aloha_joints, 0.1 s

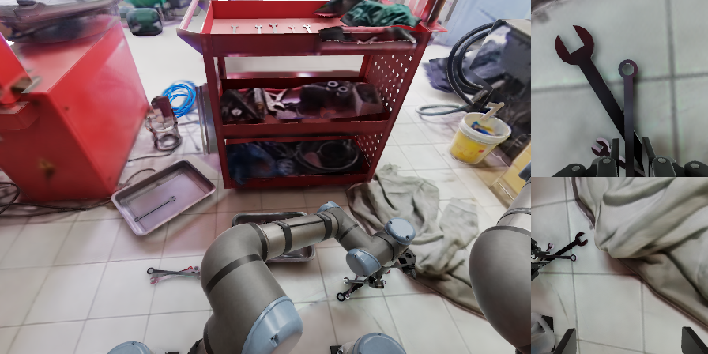R joints -143 -99 -87 -103 103 -56, 223 -717 271, 0 38 -93, 0 -93 -38, 88. L joints -149 -131 -75 -64 90 33, 262 -394 43, -1 0 -100, -100 4 1, 23. Camera -106 -15 959, 69 -3 -73, -3 -100 1
[-2.602, -2.291, -1.309, -1.118, 1.571, 0.577, 0.26, -2.498, -1.720, -1.517, -1.793, 1.803, -0.969, 1.00]

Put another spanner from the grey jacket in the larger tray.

[-2.600, -2.293, -1.325, -1.100, 1.571, 0.583, 0.25, -2.498, -1.720, -1.517, -1.793, 1.803, -0.969, 1.00]
